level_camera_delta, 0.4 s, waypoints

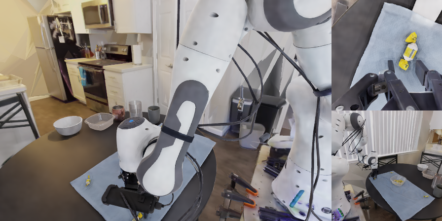R -86 544 383, 0 100 -1, -97 0 23, 37. Camera 568, 0 40 92, 100 0 0

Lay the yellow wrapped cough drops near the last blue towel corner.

R502453510500500499499
